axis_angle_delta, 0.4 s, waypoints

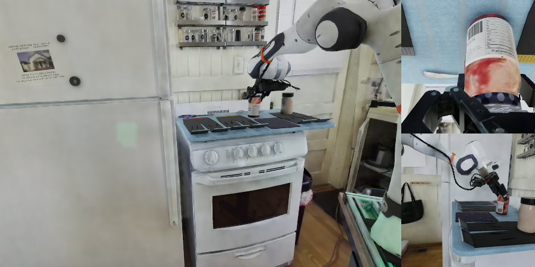R 591 502 142, 46 33 -82, -58 81 0, 66. Camera -641 331 311, 88 37 -28, 38 -92 -4

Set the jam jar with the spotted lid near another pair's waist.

position: 0.0 0.0 3.4; rotation: -0.18 0.62 -0.77 0.3; gripper: 2.5
